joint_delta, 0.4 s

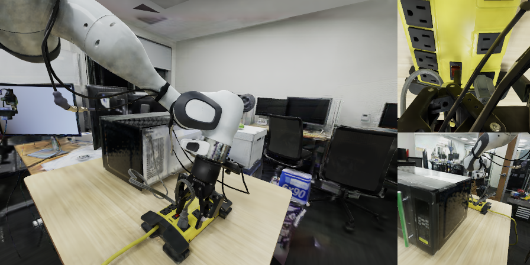R joints 4 53 -41 -90 28 108 137, 509 -309 57, -34 10 -93, -5 -100 -9, 66. Camera 224 -530 380, 79 57 -24, 59 -80 5

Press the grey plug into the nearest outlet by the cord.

R498506503502503501500501
